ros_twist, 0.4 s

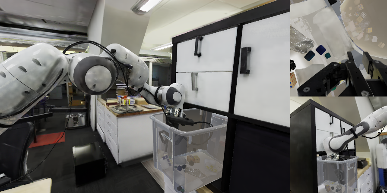R 671 67 165, -25 -15 -96, -86 49 15, 23. Camera 227 -454 542, 49 86 -15, 87 -49 2

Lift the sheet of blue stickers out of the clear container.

twist: {linear: {x: -0.010, y: -0.009, z: -0.006}, angular: {x: 0.00, y: 0.07, z: 0.11}}
gripper: {position: 0.024}
